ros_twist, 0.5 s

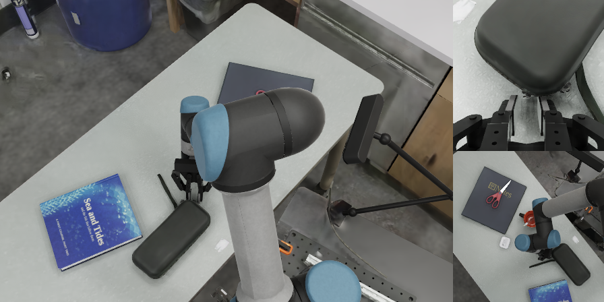R 440 -124 30, -23 44 -87, 88 47 0, 20. Camera 51 342 1304, 26 -43 -86, -85 -52 0

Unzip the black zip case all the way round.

twist: {linear: {x: 0.001, y: -0.001, z: 0.000}, angular: {x: 0.00, y: 0.00, z: 0.00}}
gripper: {position: 0.014}
